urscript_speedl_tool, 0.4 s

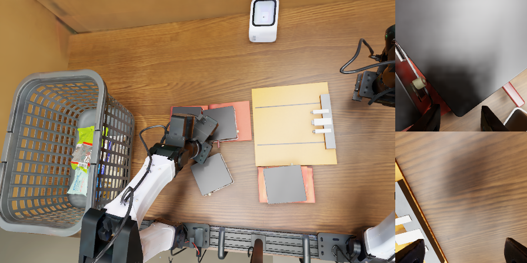R 285 746 231, 0 100 0, 95 0 -30, 64. L -181 822 147, 19 94 29, 83 0 -56, 31. Camera 858, -24 95 22, 97 24 0

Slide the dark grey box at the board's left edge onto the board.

speedl(in_tool([0.000, 0.000, 0.000, 0.00, 0.00, 0.00]), a=5) # right
rq_move(98) # right
speedl(in_tool([0.000, 0.000, -0.002, 0.00, 0.00, -0.01]), a=5) # left
rq_move(178) # left
